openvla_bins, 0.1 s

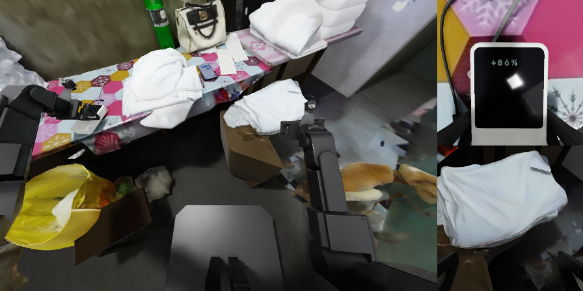R 315 -91 541, 12 -47 87, 99 -3 -15, 99. L -542 -118 546, 3 16 99, 100 4 -4, 68. Base. Camera 440, -1 -49 -87

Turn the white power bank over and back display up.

128 128 128 128 128 128 253 128 123 115 126 128 128 127 128 128 128
